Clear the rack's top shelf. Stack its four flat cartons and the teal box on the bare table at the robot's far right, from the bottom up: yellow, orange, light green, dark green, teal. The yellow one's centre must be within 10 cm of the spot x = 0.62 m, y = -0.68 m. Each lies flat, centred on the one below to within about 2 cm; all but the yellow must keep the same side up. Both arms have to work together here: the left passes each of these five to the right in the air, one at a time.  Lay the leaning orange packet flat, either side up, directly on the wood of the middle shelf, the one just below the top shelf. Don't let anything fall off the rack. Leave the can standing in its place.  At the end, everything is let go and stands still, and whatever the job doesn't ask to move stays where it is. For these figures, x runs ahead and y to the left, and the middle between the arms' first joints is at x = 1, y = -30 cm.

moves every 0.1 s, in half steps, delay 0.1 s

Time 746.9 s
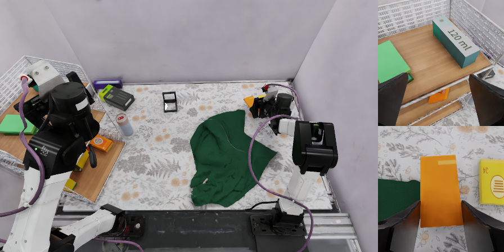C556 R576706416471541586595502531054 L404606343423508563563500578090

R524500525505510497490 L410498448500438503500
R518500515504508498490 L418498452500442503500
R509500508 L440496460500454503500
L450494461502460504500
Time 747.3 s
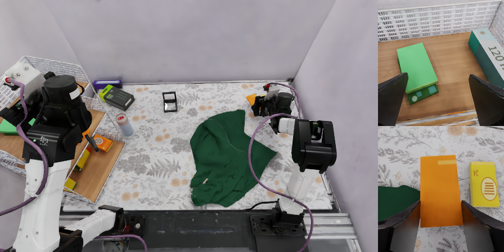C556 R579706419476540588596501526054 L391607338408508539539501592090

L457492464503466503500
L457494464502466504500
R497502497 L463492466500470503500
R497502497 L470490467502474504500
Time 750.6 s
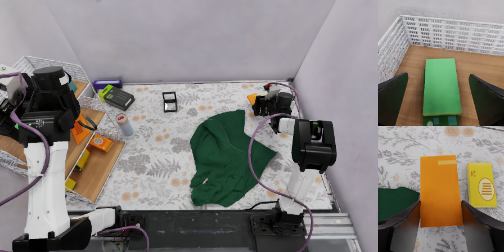C556 R580706419477539589597500525054 L379608332401507509509502600091

hold
R518506513500502500490 L505508504500504500493
R538512526500504500490 L510516506500508500493
R559520542500506500490 L512524507502508501495
R574522554501510498490 L510520506506506499500
R573520550501508498490 L512514507507506501500
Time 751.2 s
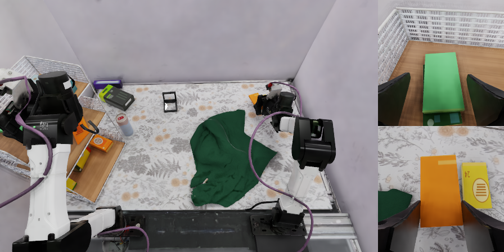C556 R584708422479540589597501523054 L379612332401508510510505599084

R558518543501506498490 L508508509510504501500
R543514536 L508512509507504501500
R534514531501502498490 L505506507510504501500
R528512526 L505500507510504501500
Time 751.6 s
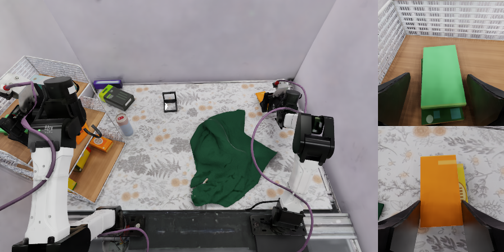C556 R593711427483540590598501518054 L380615332401508511511507599084

R520516517 L505494507512504502500
R513516513 L505490507510502501500
R508516509 L505490507507502501500
R507514511 L505490507507502501500
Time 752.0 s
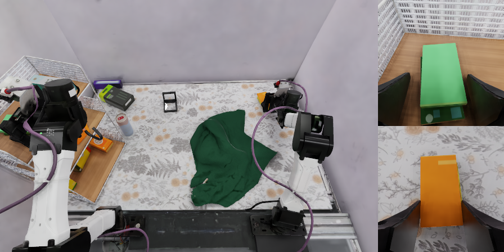C556 R595715429484542590599502517054 L380616332401508511512504599084

R507510511505498497490 L505490507507502501500
R508508512508498496490 L505490507507502501500
R507506514508498496490 L503490505
R507506511508498496490 L502492501
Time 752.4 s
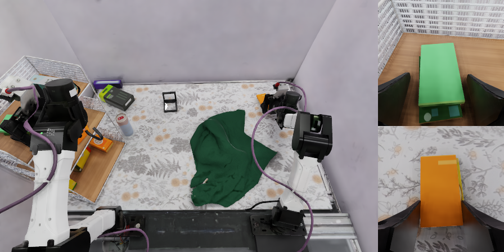C556 R595717429484542589599502517054 L380616332401507512513503599084

R506506508505498497490 L500492500
R506506505 L500494500
R506506505 L498494499
R506506505
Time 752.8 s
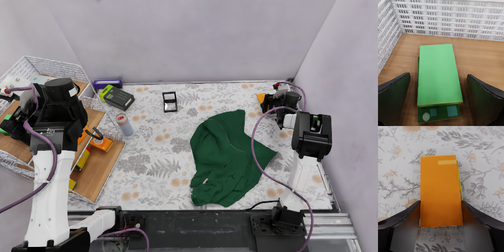C556 R595717430484541590599502517054 L380615333401507513513501599084

R506506505
R505506504
R506506502
R504504501
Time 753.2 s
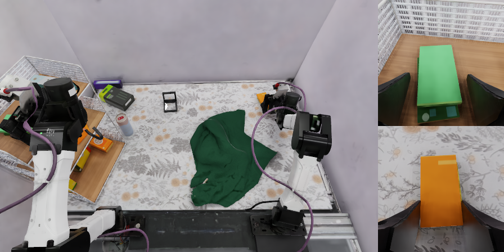C556 R596717430484539591598500518054 L380615333401507513513500599084

R503504500
R503504500
R503504500
R501504498
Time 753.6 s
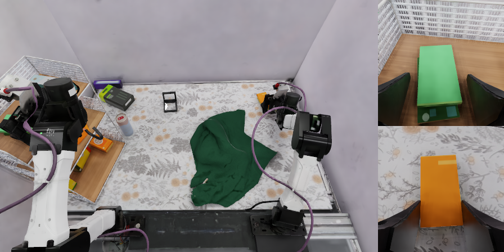C556 R596717431483538591598500518054 L380615333401507513513501599084

R501504498
R500504497
R500504497
R500504497
R500504497
R500504497
R500504497
R500504497
R500504497
R500504497
R500504497
R500504497
R500504497497500500525 L501502498498500499460
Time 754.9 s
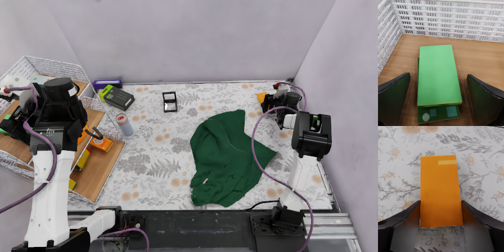C556 R596717431483539591598500518053 L380615333401507513513501599084

R500504497497500500525 L501502498498500499460
R500504497497500500524 L501500498498500499460
L501504498500500500460
R502486507507500498500 L501502498500500500460
